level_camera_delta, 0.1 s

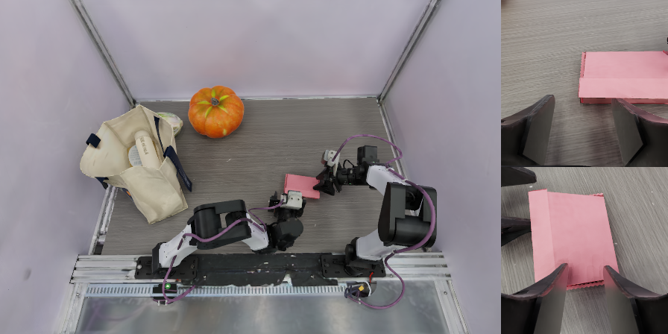R 226 891 450, -83 48 27, 31 1 95, 39. L 110 912 407, 13 8 99, 99 4 -13, 65. Camera 962, -2 87 50, 100 2 0

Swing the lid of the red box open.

R500500500500500500501 L499489503501499499499
